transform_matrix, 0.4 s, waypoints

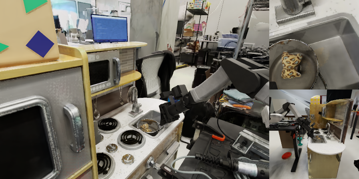R 557 -242 85, 70 -9 -70, -23 -97 -10, 35. Camera 240 398 562, 60 -71 -38, -76 -65 3
matrix: 0.672 -0.230 0.704 0.557 -0.233 -0.968 -0.094 -0.242 0.703 -0.101 -0.704 0.085; gripper: 0.035

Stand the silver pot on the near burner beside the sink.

matrix: 0.650 -0.213 0.729 0.565 -0.211 -0.973 -0.096 -0.245 0.730 -0.091 -0.677 0.114; gripper: 0.036
